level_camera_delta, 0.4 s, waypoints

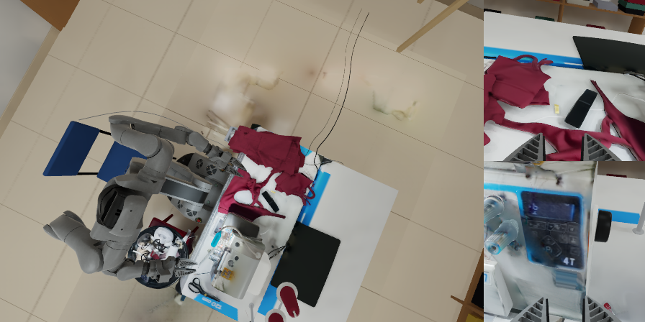R -271 1045 -531, 83 51 -22, -23 -4 -97, 29. L 2 1038 2, 73 46 -50, -49 -16 -86, 32. Camera 1206, 0 100 7, 100 0 0

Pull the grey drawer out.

R454573402506468535501 L472536562535543508501
